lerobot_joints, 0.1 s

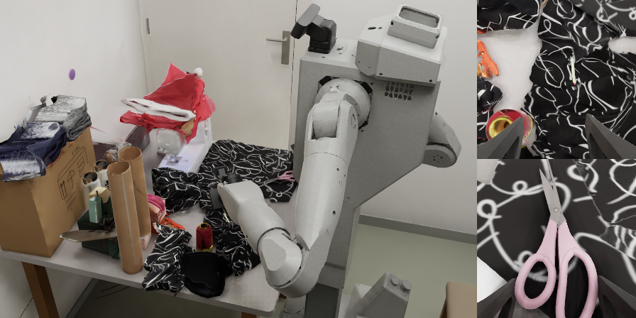R joints 51 -3 -18 126 20 -17 51, 221 -257 29, 55 42 -72, 61 -79 0, 71. L joints -18 68 -18 -136 46 44 3, 346 183 173, 38 -48 -79, -77 -64 2, 53. Camera -239 1476 1323, 31 -76 -56, -93 -38 0
{"right_j1.pos": 51.2, "right_j2.pos": -2.9, "right_j3.pos": -17.7, "right_j4.pos": 125.8, "right_j5.pos": 19.9, "right_j6.pos": -16.8, "right_j7.pos": 51.4, "right_grip.pos": 78, "left_j1.pos": -18.4, "left_j2.pos": 67.7, "left_j3.pos": -17.7, "left_j4.pos": -135.9, "left_j5.pos": 46.2, "left_j6.pos": 44.4, "left_j7.pos": 3.2, "left_grip.pos": 59}

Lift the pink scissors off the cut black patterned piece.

{"right_j1.pos": 50.0, "right_j2.pos": -6.1, "right_j3.pos": -17.2, "right_j4.pos": 130.0, "right_j5.pos": 21.3, "right_j6.pos": -19.4, "right_j7.pos": 58.2, "right_grip.pos": 33, "left_j1.pos": -14.2, "left_j2.pos": 68.4, "left_j3.pos": -21.9, "left_j4.pos": -136.1, "left_j5.pos": 41.4, "left_j6.pos": 43.2, "left_j7.pos": 8.1, "left_grip.pos": 61}
